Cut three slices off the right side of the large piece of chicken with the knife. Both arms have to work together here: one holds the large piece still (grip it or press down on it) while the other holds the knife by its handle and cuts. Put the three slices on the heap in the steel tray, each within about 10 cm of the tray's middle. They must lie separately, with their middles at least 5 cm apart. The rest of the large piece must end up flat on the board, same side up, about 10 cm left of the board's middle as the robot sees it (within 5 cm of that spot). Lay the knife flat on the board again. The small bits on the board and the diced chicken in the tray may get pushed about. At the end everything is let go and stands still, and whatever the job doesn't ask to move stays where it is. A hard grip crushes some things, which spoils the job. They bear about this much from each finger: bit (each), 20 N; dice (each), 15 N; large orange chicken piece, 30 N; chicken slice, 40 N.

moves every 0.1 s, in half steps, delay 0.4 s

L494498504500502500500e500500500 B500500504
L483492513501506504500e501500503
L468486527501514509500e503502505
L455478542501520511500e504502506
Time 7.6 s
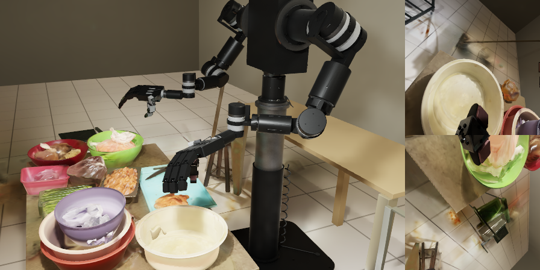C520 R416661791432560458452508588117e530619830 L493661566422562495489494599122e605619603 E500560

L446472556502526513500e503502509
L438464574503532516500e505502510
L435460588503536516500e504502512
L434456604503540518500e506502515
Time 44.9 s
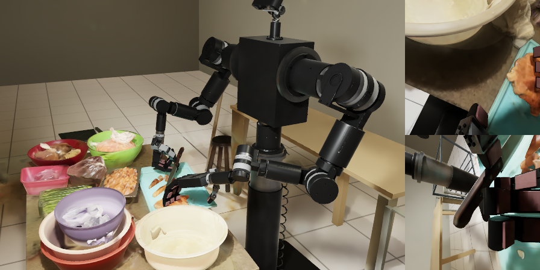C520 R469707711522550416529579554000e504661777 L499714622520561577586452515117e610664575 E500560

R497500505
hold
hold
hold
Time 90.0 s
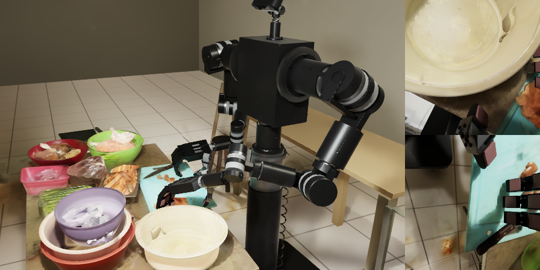C520 R485724716468564430417517553066e558656800 L494708602523557579581444517117e601662565 E500560

L505518516
L502510528502504501500
L500504536503506499500
L497502543504508497500
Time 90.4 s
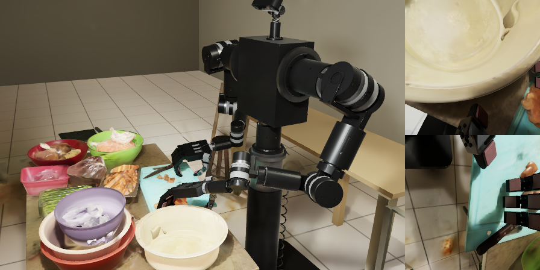C520 R485724716468564430417517553066e558656800 L495715603519560578585450517117e606663564 E500560

L494500548504512497500
L493500550504512495500
L492500552503512495500
L494500553502514496500
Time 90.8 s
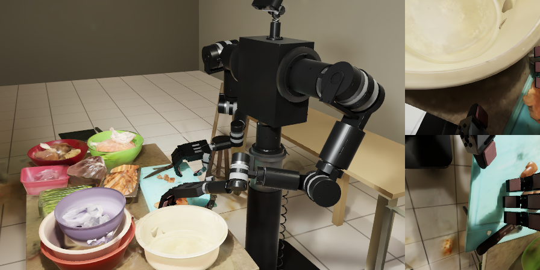C520 R485724716468564430417517553066e558656800 L496717609522559578585449514117e605663566 E500560

L495498551504514497500
L495498547504510495500
L497500543502508496500
L498500535501506498500
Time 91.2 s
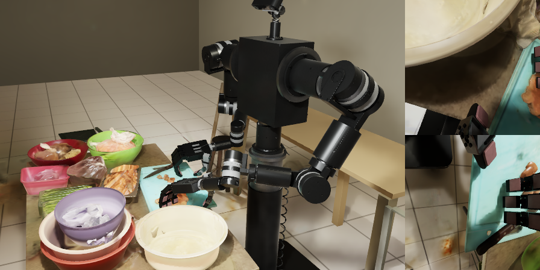C520 R485724716468564430417517553066e558656800 L494717619531556577584447505117e598661569 E500560

L499500529
L500500518
L501500512
L502500505
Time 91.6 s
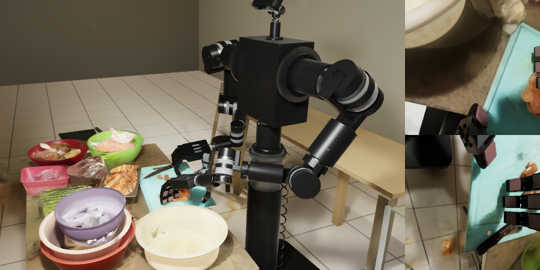C520 R485724716468564430417517553066e558656800 L494717629538554575583445498117e593659572 E500560

hold
hold
hold
L500494496
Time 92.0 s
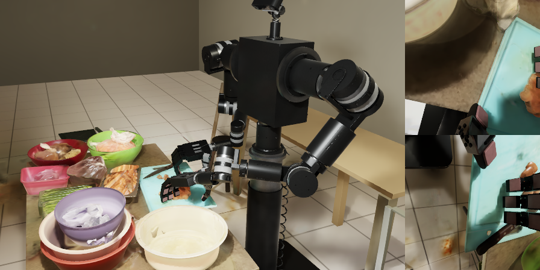C520 R485724716468564430417517553066e558656800 L493717632538554575583445497117e592659573 E500560

L500488491
R500498500 L502476479
L505464467
R500488500 L511454450
R500478500 L517448439
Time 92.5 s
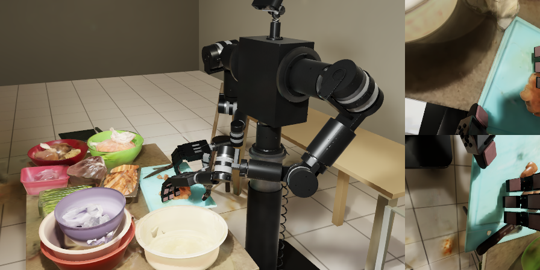C520 R485724716468564430417517553066e558656800 L494716632539554575583444497117e592659573 E500560

R497462505 L520452436
R497450512 L521456439
R494440522 L516470454
R490432529 L511480470
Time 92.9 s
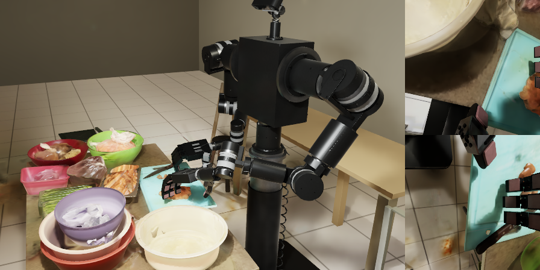C520 R485722715468564430417517553066e558655801 L496707624539553575583444497117e594660568 E500560

R490436533 L504490487
R489440535 L500498496
R492456525
R495472515
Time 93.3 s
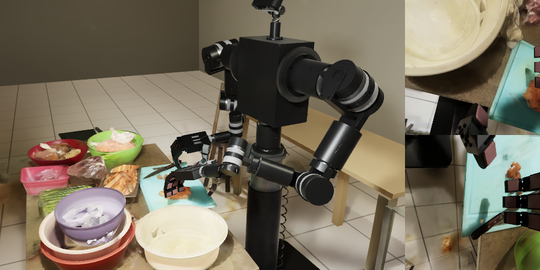C520 R484711718468564430417517553065e560652806 L500699613539554575583444497117e597661561 E500560

R496486507
R498496504
Re510496498
Re510498498
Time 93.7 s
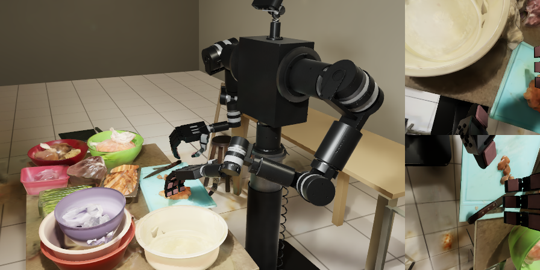C520 R482699724468564430417517553065e562648813 L500698612539554575583444497117e598661560 E500560

hold
hold
hold
hold
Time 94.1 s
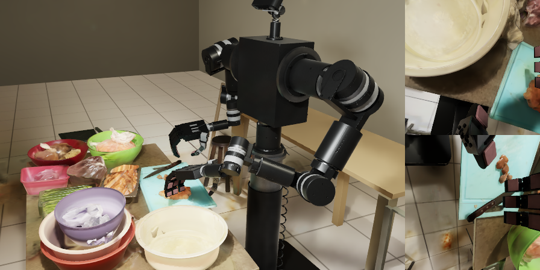C520 R482699725468563430417517553065e562647814 L500698612539554575583444497117e598661560 E500560

hold
hold
hold
hold
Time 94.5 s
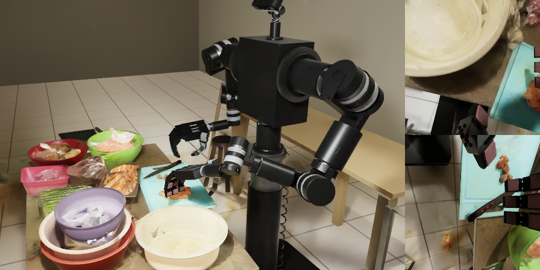C520 R482699725468564430417517553065e562647813 L500698612539554575583444497117e598661560 E500560

hold
hold
hold
hold
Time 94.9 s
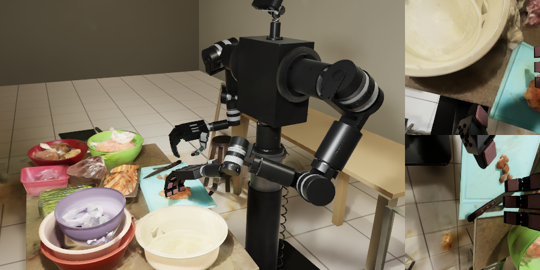C520 R482699725468564430417517553065e563647813 L500698612539554575583444497117e598661560 E500560

hold
hold
hold
hold
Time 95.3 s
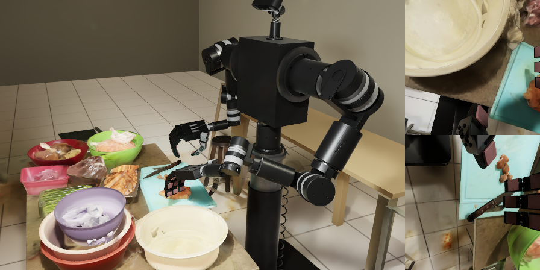C520 R482699725468564430417517553065e563647813 L500698612539554575583444497117e598661560 E500560

done
